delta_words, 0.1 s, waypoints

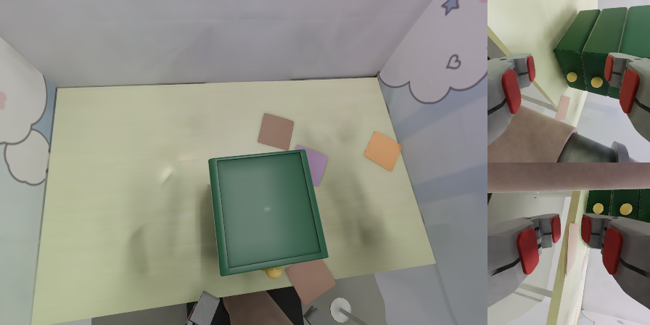R 237 618 -197, -63 28 72, -17 -96 21, 39. L -17 538 -149, 41 44 80, 20 -90 39, 106. Camera 629, 11 95 28, 99 -12 0

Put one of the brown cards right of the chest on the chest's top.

R right 1 away 2 tipaway 0 close 1 L right 2 down 2 near 3 tipaway 0 close 1
